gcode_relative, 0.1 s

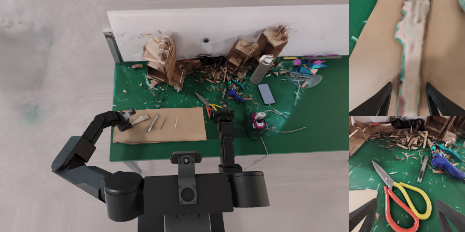R 461 -238 109, 86 -4 -51, -4 -100 1, 79. L 429 292 21, 19 -36 -91, -88 -47 0, 48. Camera -40 44 1130, 42 -2 -91, -4 -100 0

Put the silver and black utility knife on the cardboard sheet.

T1 G91 G1 X14.6 Y-5.6 Z-5.8 A1.1 B4.7 C-2.5 S45.4
T2 G91 G1 X-0.5 Y-0.2 Z10.1 A-0.9 B-0.4 C0.0 S56.3
